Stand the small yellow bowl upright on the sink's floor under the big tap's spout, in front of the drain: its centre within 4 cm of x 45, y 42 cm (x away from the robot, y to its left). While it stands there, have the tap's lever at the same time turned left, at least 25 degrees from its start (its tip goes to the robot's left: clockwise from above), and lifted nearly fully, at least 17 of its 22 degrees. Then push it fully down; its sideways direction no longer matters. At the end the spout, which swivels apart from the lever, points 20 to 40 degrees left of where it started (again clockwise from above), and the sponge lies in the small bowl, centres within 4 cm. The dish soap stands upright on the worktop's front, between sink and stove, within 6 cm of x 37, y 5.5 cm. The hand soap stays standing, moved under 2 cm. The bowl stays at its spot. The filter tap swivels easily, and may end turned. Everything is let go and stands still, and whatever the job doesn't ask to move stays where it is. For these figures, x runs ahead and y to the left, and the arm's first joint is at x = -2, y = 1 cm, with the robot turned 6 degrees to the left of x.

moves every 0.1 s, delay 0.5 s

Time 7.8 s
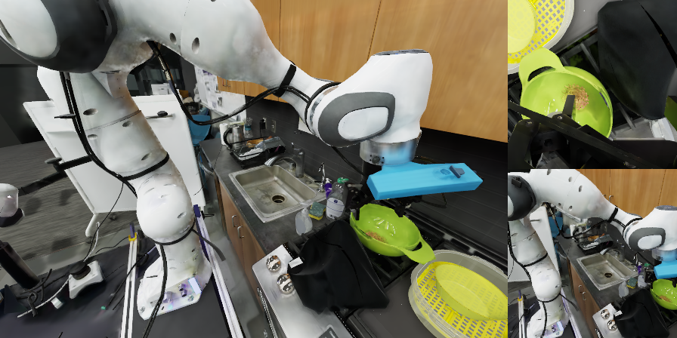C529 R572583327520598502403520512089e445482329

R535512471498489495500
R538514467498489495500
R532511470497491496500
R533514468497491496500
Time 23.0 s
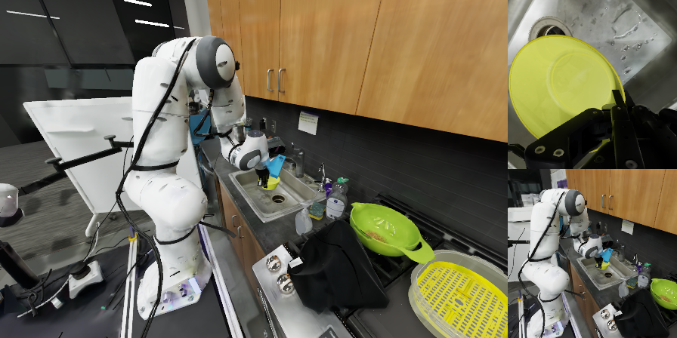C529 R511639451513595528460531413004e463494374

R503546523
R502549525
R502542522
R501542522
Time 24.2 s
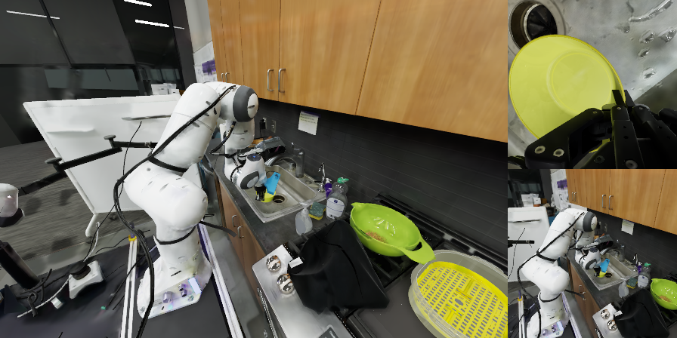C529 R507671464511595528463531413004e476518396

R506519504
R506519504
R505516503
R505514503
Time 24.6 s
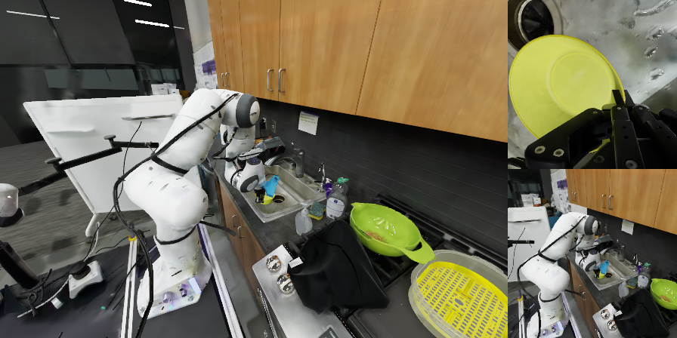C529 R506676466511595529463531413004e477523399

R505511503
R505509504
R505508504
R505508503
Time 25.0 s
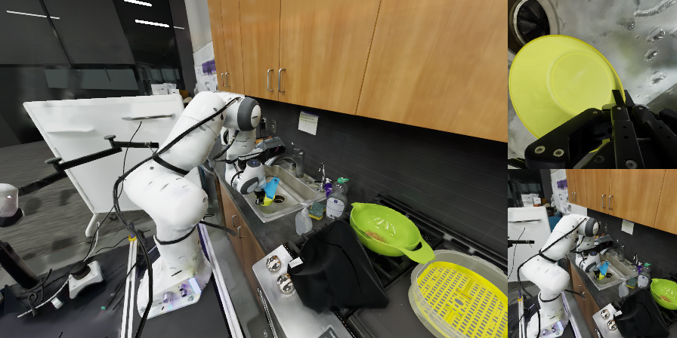C529 R507679466512595529462531413004e478526400

R504508502
R503506501
R502504500
hold
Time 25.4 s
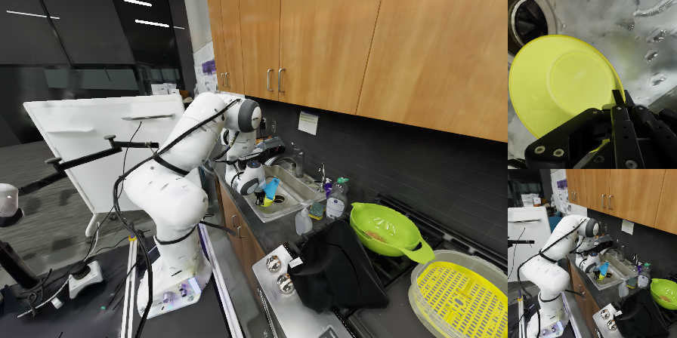C529 R507680466512595529462531413004e478527400

hold
hold
hold
R499498499
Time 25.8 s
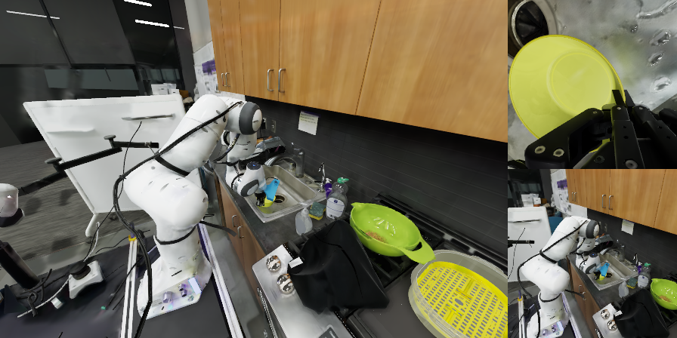C529 R508682467513595529462532413004e479529401

R499498500
hold
hold
hold
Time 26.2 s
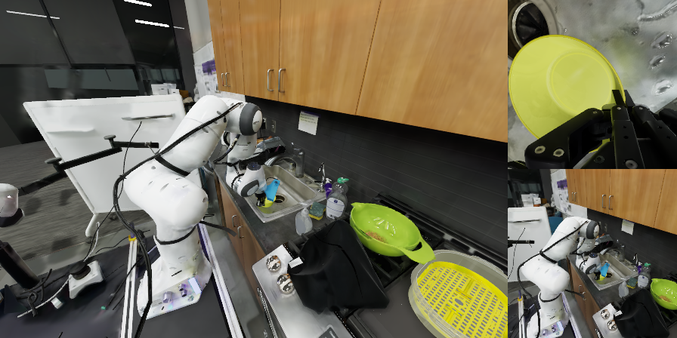C529 R508683467513595529462532413004e479530401

hold
hold
hold
hold
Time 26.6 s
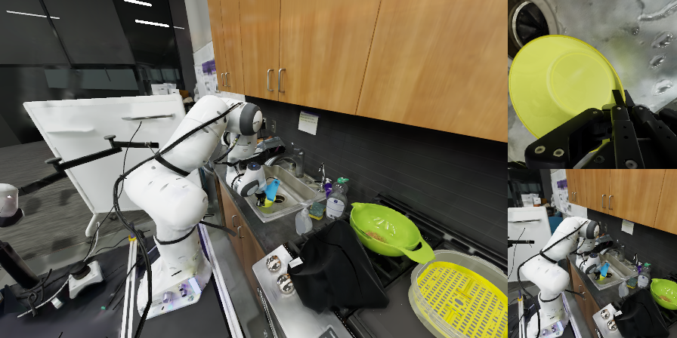C529 R508683467513595530462532413004e479530401

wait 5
R499500498
R499500498
R499500498499499500527
R499500498500499500527
R499500498500500500525
R499500498500500500515
R499500498500500500505
hold
hold
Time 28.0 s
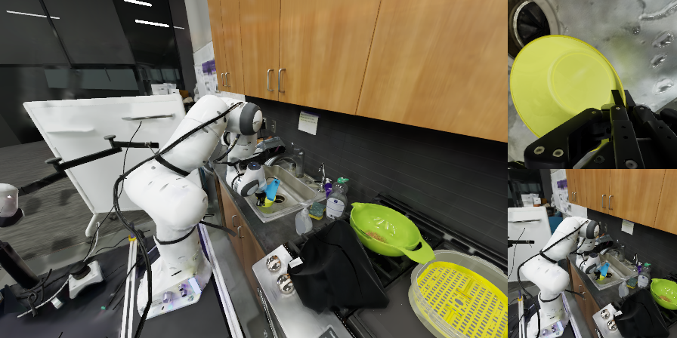C529 R508682467513595530462532413010e479529401

hold
hold
hold
hold
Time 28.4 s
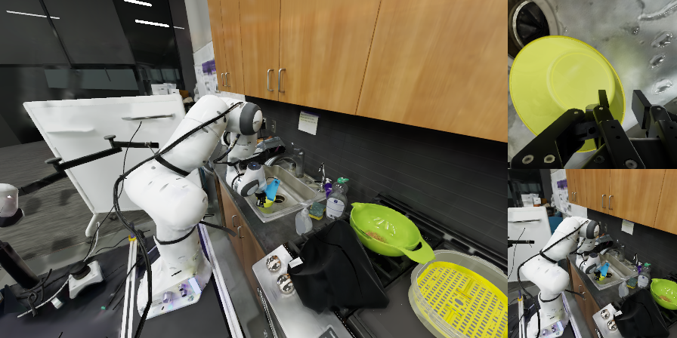C529 R508682467513595529462532413031e479529401

hold
R502481498
R503461495
R505440490
R506426485
R504419479499506502500
R502417475499510504500
R498418472500517506500
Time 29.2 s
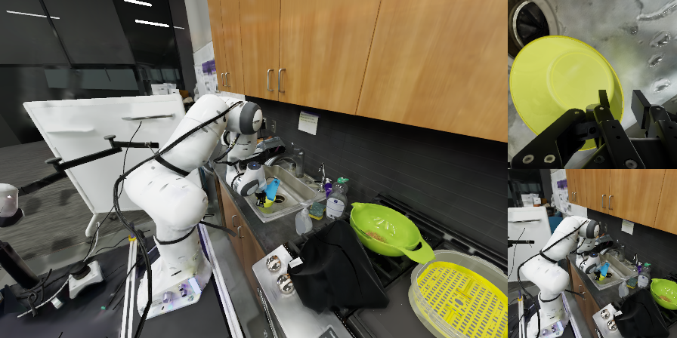C529 R508681467513595530462533413030e479527400

R495419471501522507500
R494424475502526507500
R493429480503527507500
R494436487504528507540
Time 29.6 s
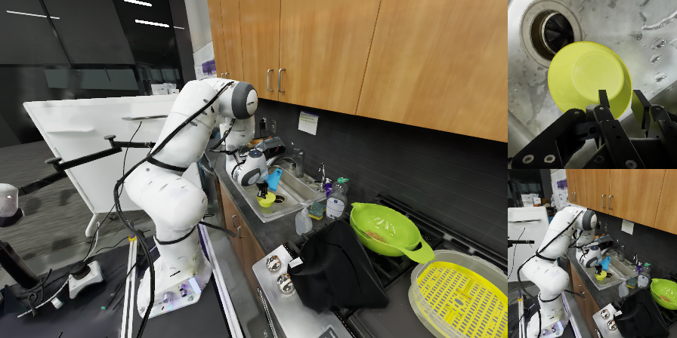C529 R511661465514594531461534414030e474512391

R496441492505528507540
R500447496505528507540
R503450498505528507540
R506453502505528507537
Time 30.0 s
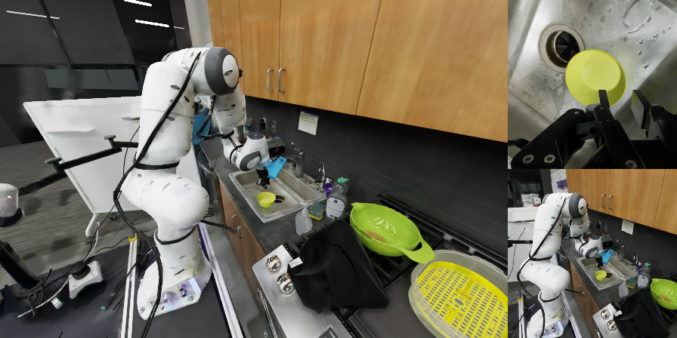C529 R513639458515594529444533424030e462496378

R507454504505528506527
R508456507505528506518
R510457510505528505508
R513457514506528505500
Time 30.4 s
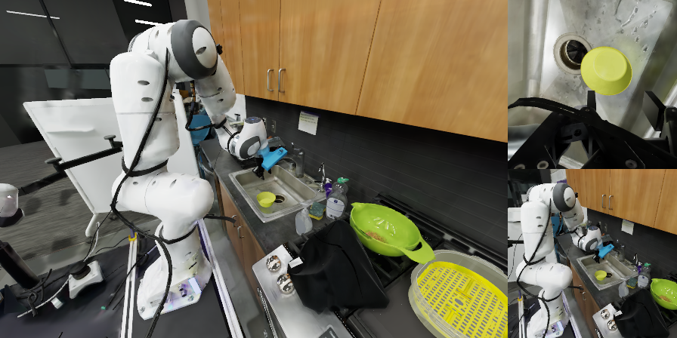C529 R513622455517594530424532444057e453488366

R516458516506528504500
R519460518507528504500
R522462519507527504500
R524466522508527503500
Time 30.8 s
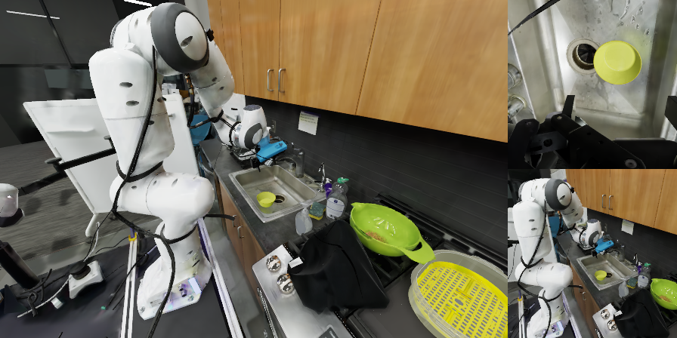C529 R514609455519594530409528468089e451485356

R525468525509527502500
R526473529510526502500
R527476533511526501500
R530481538512525500500
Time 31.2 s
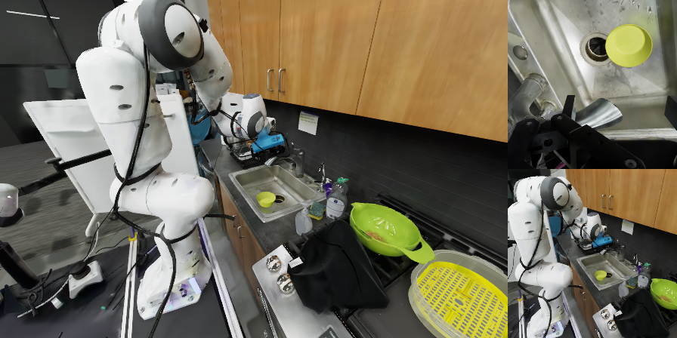C529 R516598458521593531403524495089e450483351

R534487543514525499500
R537493550516523498500
R539498553517522497500
R538502553516521496500
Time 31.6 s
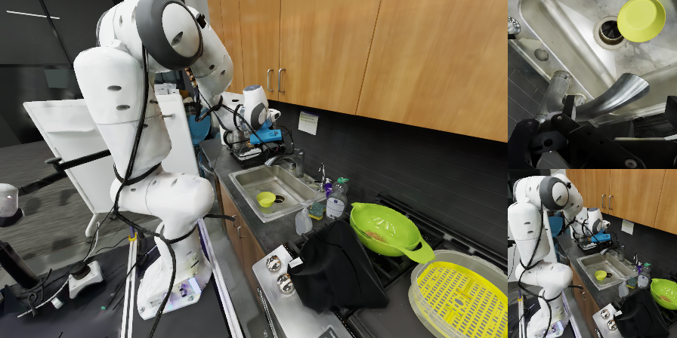C529 R521589463526590534404519522089e450483350

R536503550515518496500
R532502546513515496500
R523501537509510496500
R519499534508508496500
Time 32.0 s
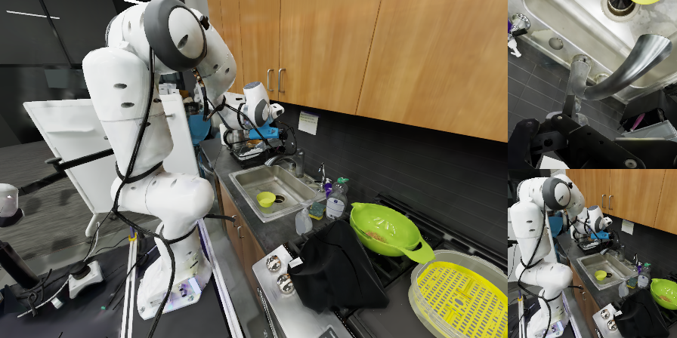C529 R528584471533585540412512547089e451484355

R517498531508507496500
R516497529507507497500
R515498527506506497500
R514498527506505496500
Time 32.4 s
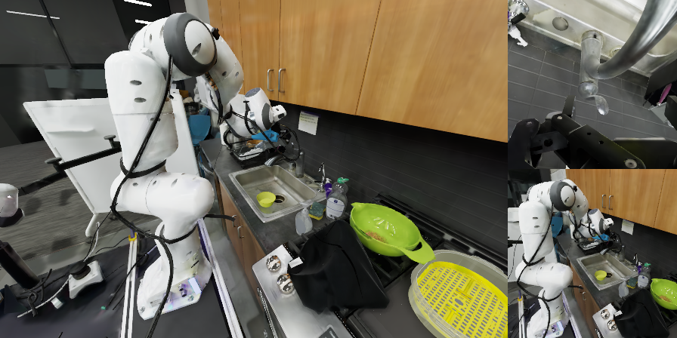C529 R536585480542579544422506563089e454487364

R513498526505504496500
R512498525505504496500e502512523
R512498525505504496500
R510497523504503496500
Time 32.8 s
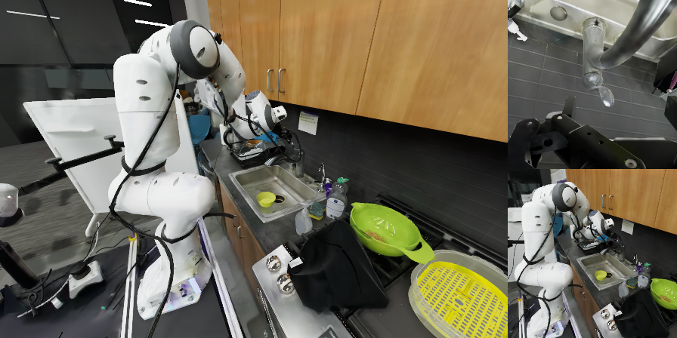C529 R539585484546576546427503569089e455489370

R510498520503502496500
R507498518503500496500
R505498517502500497500
R504498516502500497500
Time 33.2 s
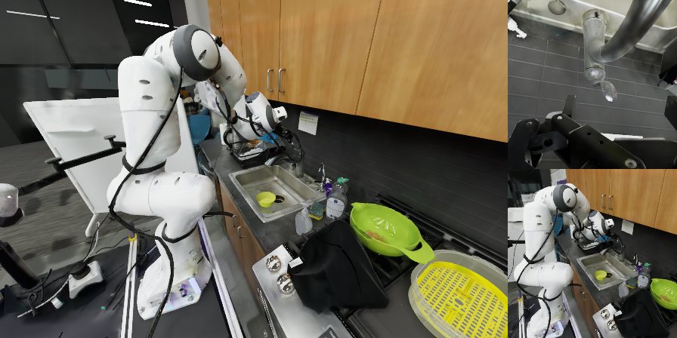C529 R541585487549574546431500572089e455491373

R504498516502500497500
R503499514501499497500
R503500510
R502500506
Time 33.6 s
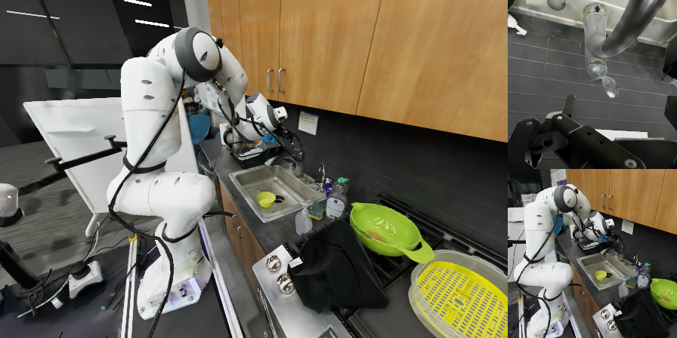C529 R543585488550573546433499574089e455492375

R502499502
hold
R500499498
R499499497
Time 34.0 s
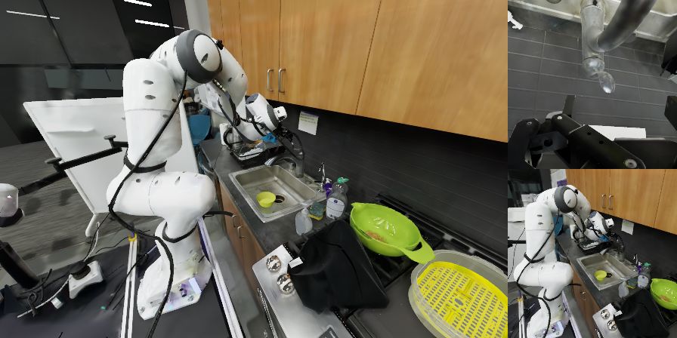C529 R543585492552571547432500574089e455493377

R498500497
R498500498
R508509505502499497467
R517518512504498494467
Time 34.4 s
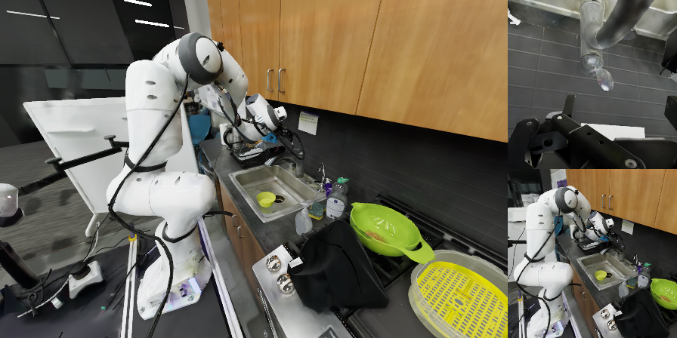C529 R544585493552571548432501573089e455494378

R517519511503498494469
R522525518503497493480
R525527525504497491490
R521519523503497492500
R519519525502498494500
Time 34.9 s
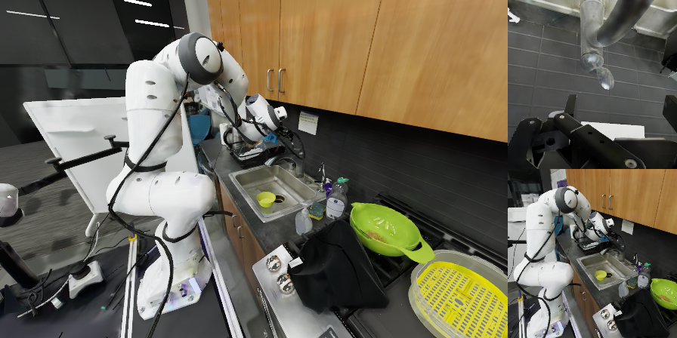C529 R545585493553569549432501573081e455495380

R517517528502499495500
R516515530502500497500
R517515531
R509513531501500498500
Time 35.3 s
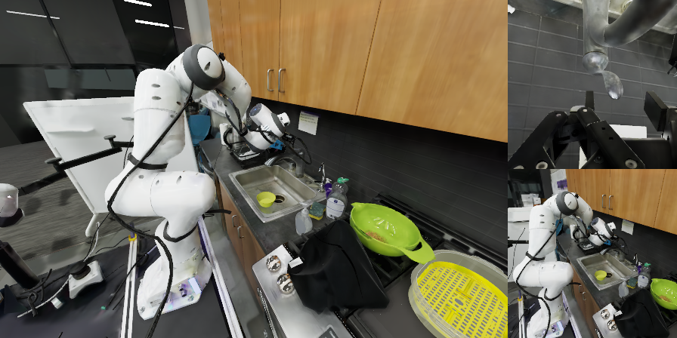C529 R551591496555564553429502571055e455501389

R501511530
R494509529
R489508528500500499500
R487509530499500499500
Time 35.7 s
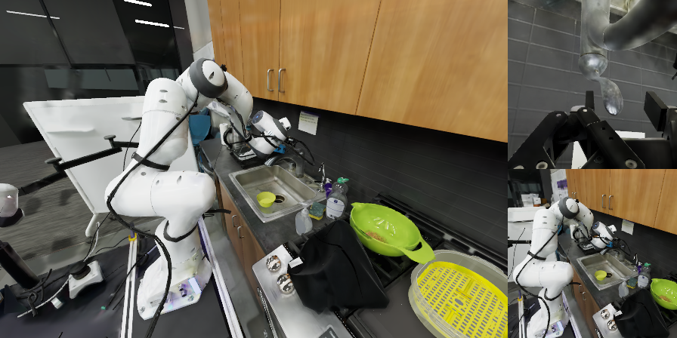C529 R554597502557562554428505569055e455509397

R486510531498500499500
R491508531496498497500
R495505530495496496500
R502498524492493494500
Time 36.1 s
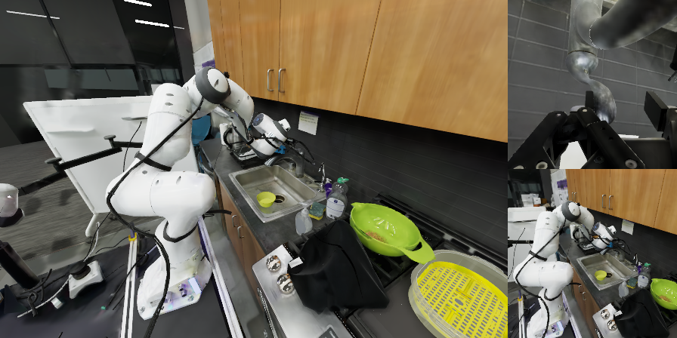C529 R554599509557560556427507568055e456514401

R509491519490490492500
R513490511488487489500
R515489504486486487500
R515493497484485485500
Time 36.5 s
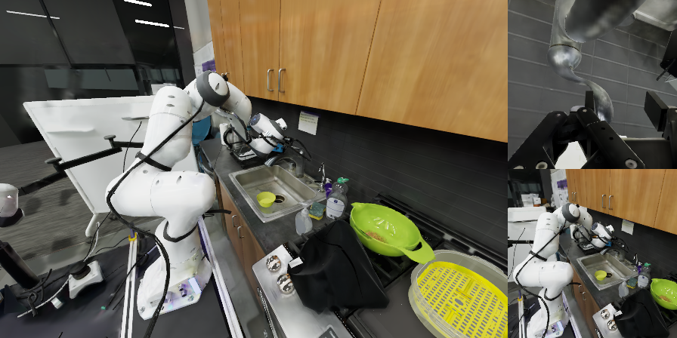C529 R551600515558560555426510567055e455517403

R513497494483485485500
R510499492482485485500
R509500492482485485500
R509500491482484485500
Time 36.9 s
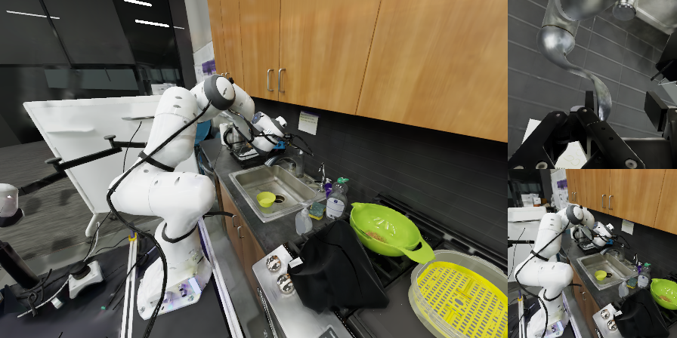C529 R553599520557560556421521558055e460518403

R510499491482484485500
R512498491483485485500
R514497491484485485500e512496492
R517494495488490489500
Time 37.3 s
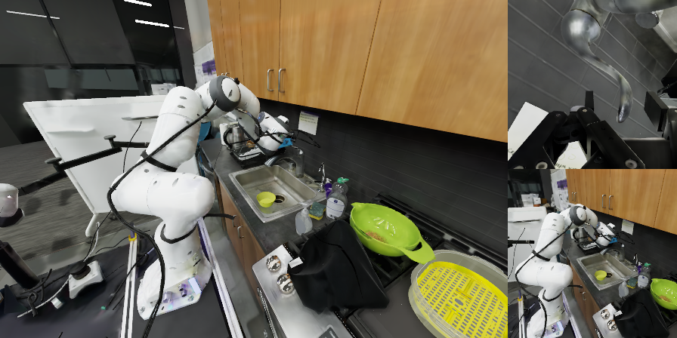C529 R557599519558560556418541540055e464518402

R519491499493494494500
R521489501496498497500
R524487500497500498500
R524486500
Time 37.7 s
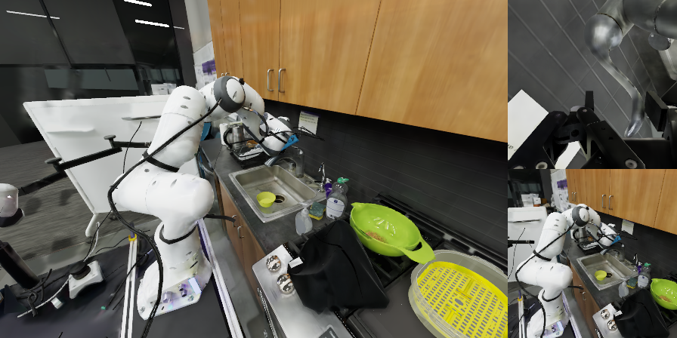C529 R560600516557560556421558519055e468518400

R520487499
R518488499
R517489499499503499500
R518489500
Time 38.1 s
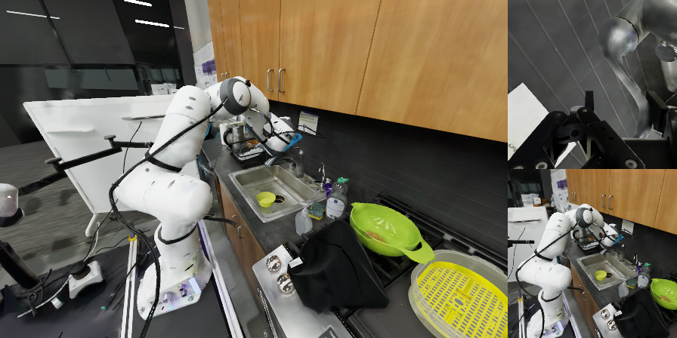C529 R564600516556560556423563509055e472519398

R518489500
R519490501
R516491501
R514492501
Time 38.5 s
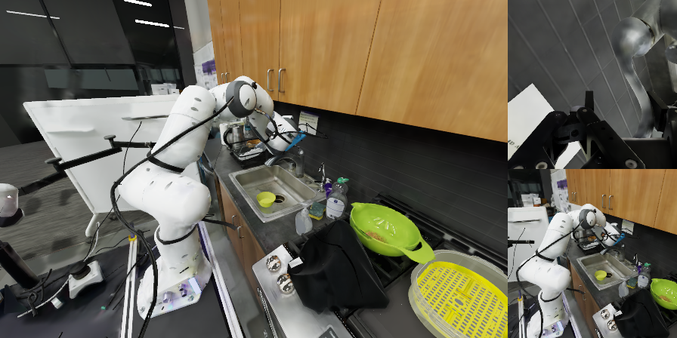C529 R567599516556560556423564508055e476519396

R511493502
R510494502
R509494502
R509494502
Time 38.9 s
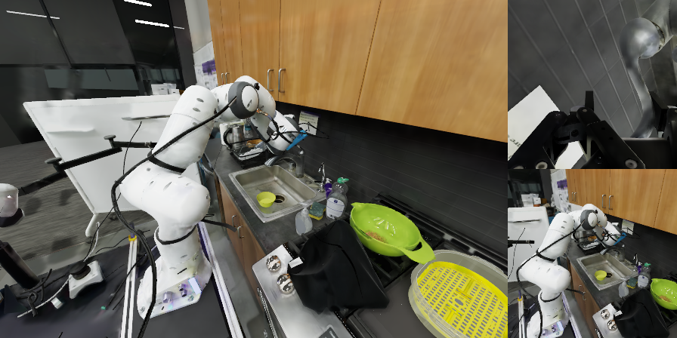C529 R570597516557560556424564509055e478519396

R508495502
R505496502
R505496502
R505496502
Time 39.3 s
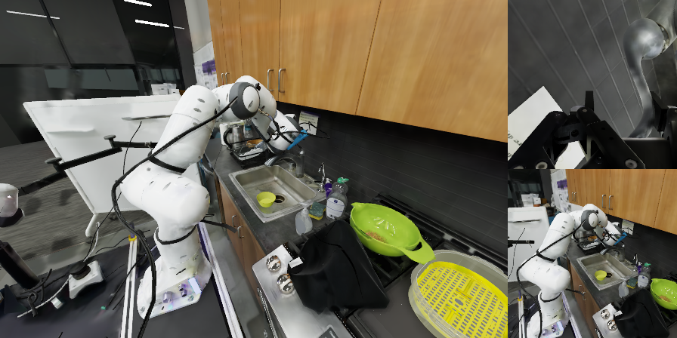C529 R571597516557560556424564509055e478519395

R505496501
R505496501
R496498501
R488500501
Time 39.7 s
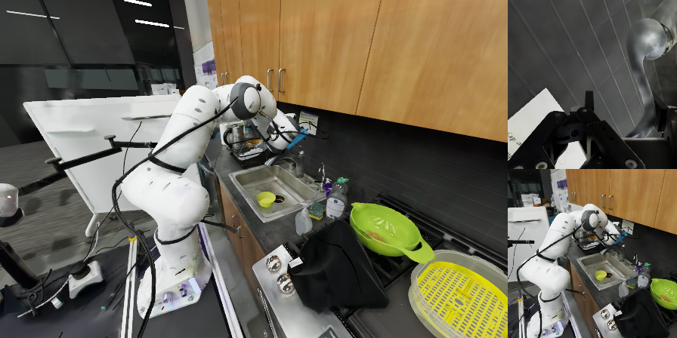C529 R571597516558561554423564510055e479519395

R479502501
R471505501500499500500
R466510500500498500500
R464517496499497500500
R466521493498497500500
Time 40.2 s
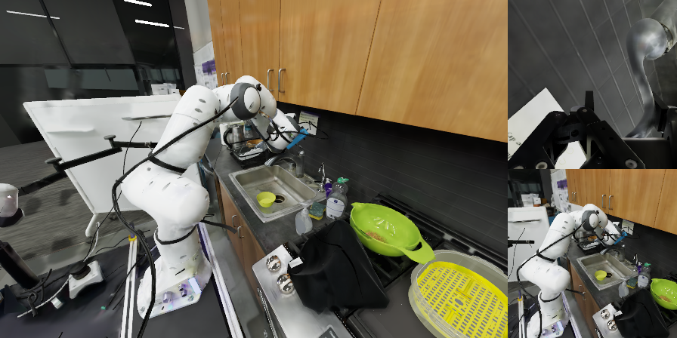C529 R571597516558561554424564509055e478519395

R469523492497497500500
R471524492497496500500
R472525492497496501500
R473525491498497502500
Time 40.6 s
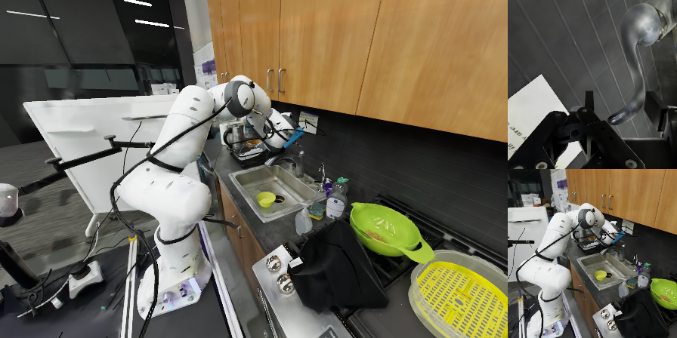C529 R567595519559559554426566509055e474519398

R477523490498498502500
R479523489498498503500
R479523489498498503500
R479523489498498503500
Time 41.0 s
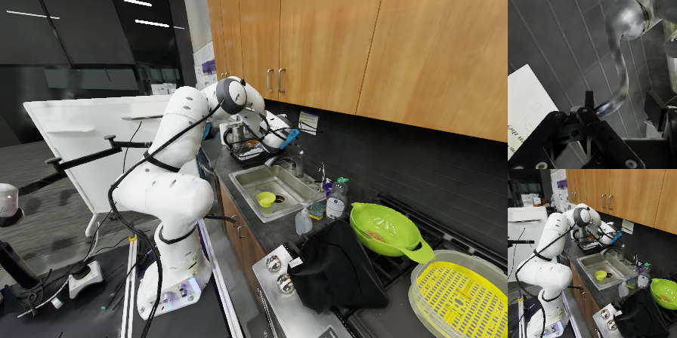C529 R561597520560559554428569505055e468519401

R479524488498498502500
R479524488498498503500
R481522488498498503500
R484520487499499504500
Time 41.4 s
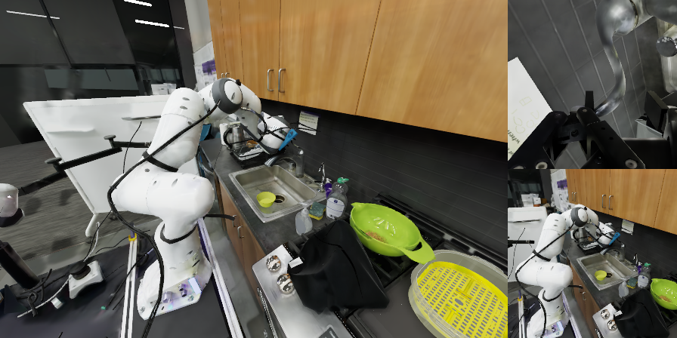C529 R558599521560558554429570503055e465520403

R487517486499499504500
R488517486499499504500
R488516487499499504500
R488515487499499504500
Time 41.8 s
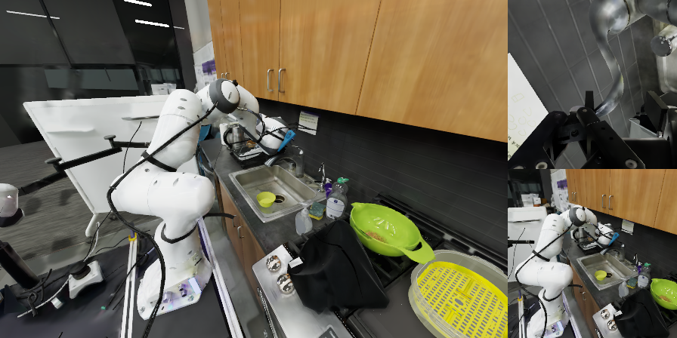C529 R556601521560558555430571501055e463521404

R490513488499500503500
R492510490
R492510492
R492509494
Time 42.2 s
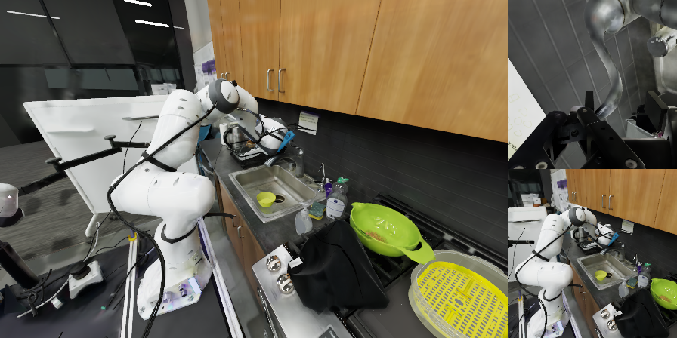C529 R555602521560558555430571501055e462521404

R492509495
R492509495
R492509495
R496497491500501504500
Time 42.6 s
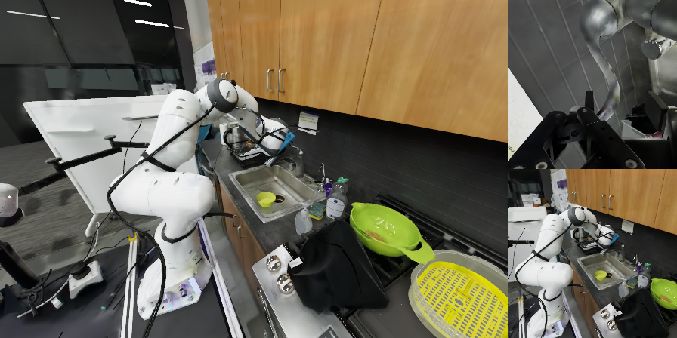C529 R554603519559559555429571500055e462521404

R500485487500502505500
R493477481503506511500
R487468476505510515500
R480464473507513517500
R475465471507514519500
R472476469506516520533
R472486468505517520533
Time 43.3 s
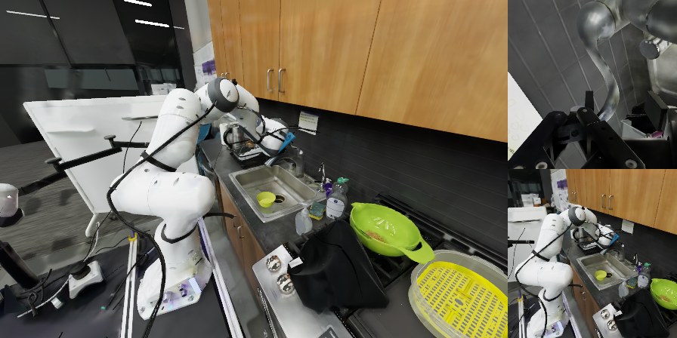C529 R554603518558560555427568502055e463519402

R474496467504518520531
R475502468504519520521
R477505468504520521511
R478505468505520521500
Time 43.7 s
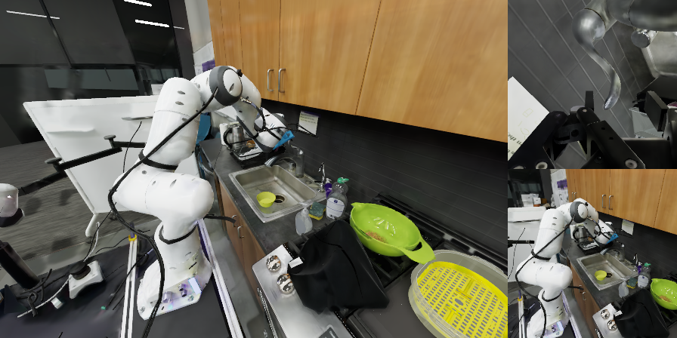C529 R550596513554564554418554517056e465509394

R479505469505520521500
R479504469505520520500
R478504469505521520500
R478503469505521520500
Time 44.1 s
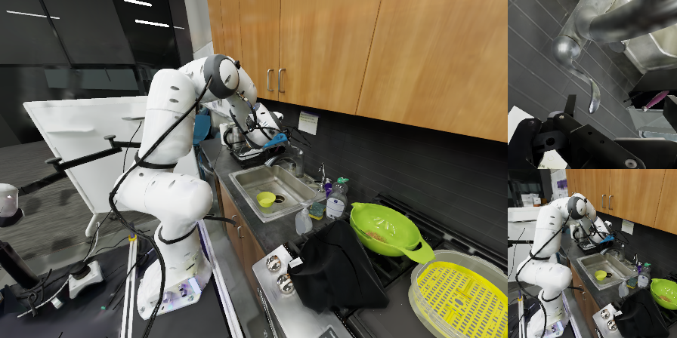C529 R543596506549571550413536534088e463502387

R479506471505521521500
R480509473505520521500
R489518483504517517500
R497526492503513513500
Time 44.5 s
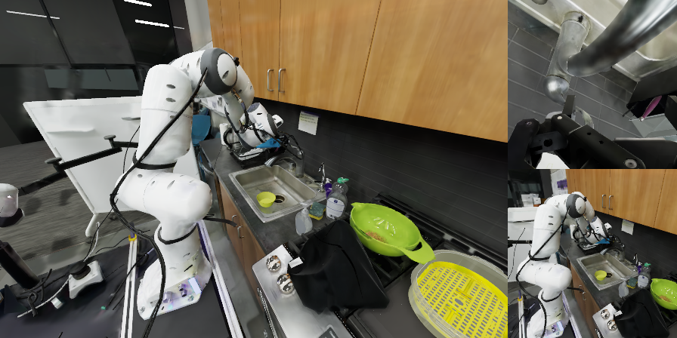C529 R536601499543578546416516551089e462499383

R504529506502509509500
R509531518502507506500
R506522531503506505500
R503511541505507505500
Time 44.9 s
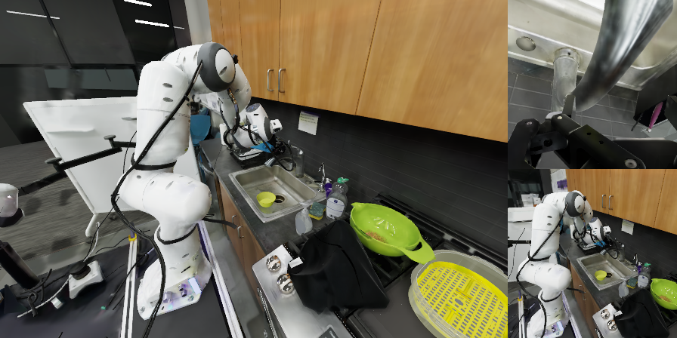C529 R530605493536583544426497567089e462497379

R499502548506508505500
R497497550506509506500
R499496548505509506500
R501495545504509506500
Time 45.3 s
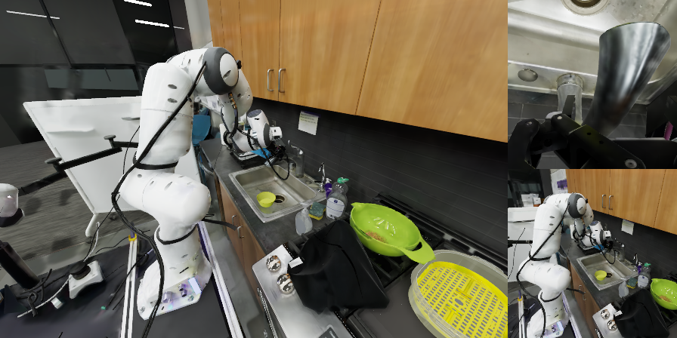C529 R529615491532586541432491573089e464499382

R503495541504508505500
R504495533503506504500
R505495529503505504500
R506495527503504503500
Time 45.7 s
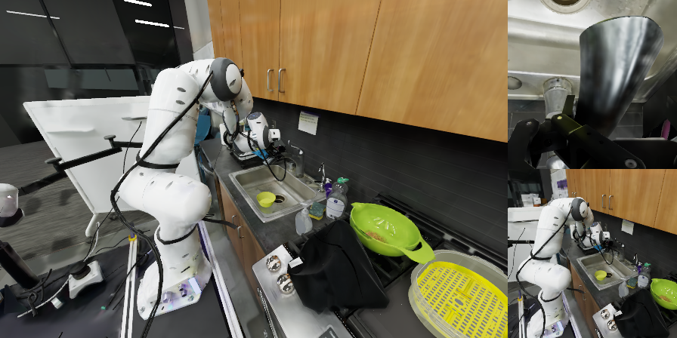C529 R527617500531585542437485576089e465503388

R506495525502504503500
R505495525502504503500
R505494524502504504500
R504494524502504504500
